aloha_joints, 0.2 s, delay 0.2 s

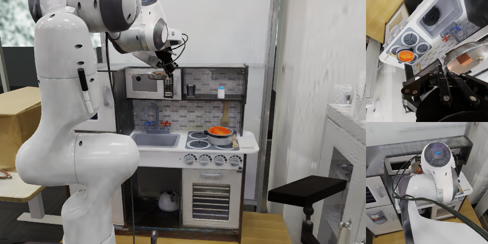R joints 12 -4 -22 -117 -6 150 37, 665 -129 357, 60 -13 -79, 60 73 33, 7. Camera -571 -264 537, 95 6 -30, 6 -100 0
[0.208, -0.073, -0.388, -2.040, -0.109, 2.619, 0.652, 0.08]

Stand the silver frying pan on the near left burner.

[0.168, 0.030, -0.447, -2.201, 0.139, 2.890, 0.385, 0.01]
